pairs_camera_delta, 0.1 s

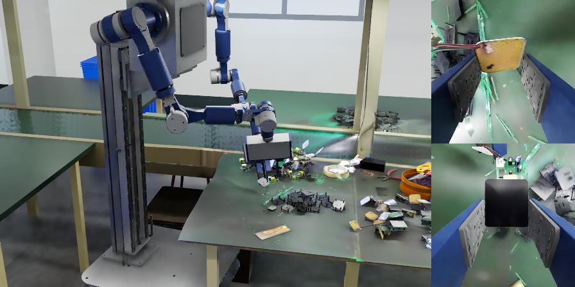R 200 107 1843, 13 72 68, 99 -8 -12, 38. L 195 144 1989, 14 95 -29, -57 32 76, 38. Base. Camera 865, 0 -94 -34

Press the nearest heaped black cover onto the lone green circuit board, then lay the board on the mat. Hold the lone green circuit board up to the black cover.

R: position x=+1 y=-1 z=+9 rotation rx=-0.5 ry=-0.7 rz=-0.4 grip=-38 | L: rotation rx=+0.1 ry=+0.1 rz=-0.1 grip=-38 | base forward=+0 left=+0 turn_left=+0.0
